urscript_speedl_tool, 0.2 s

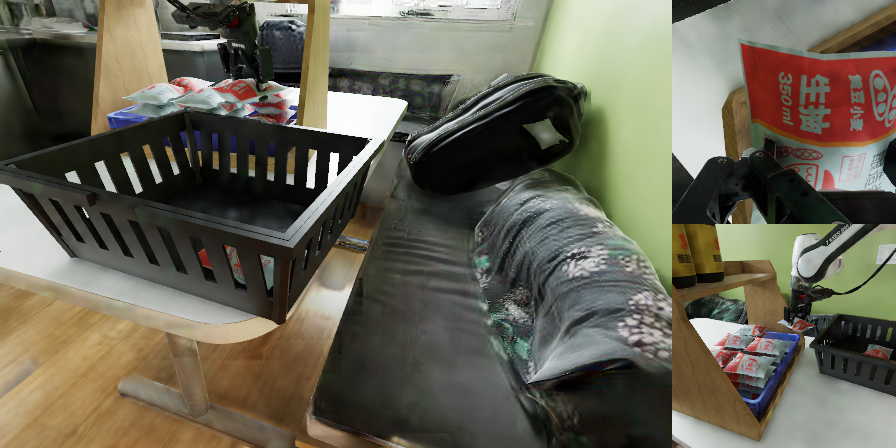R -178 152 790, 9 99 12, -77 -1 64, 71. Camera 323, 2 51 86, 100 -4 0

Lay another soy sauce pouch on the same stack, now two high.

speedl(in_tool([-0.105, 0.128, 0.101, -0.14, -0.01, -0.90]), a=5)
rq_move(163)
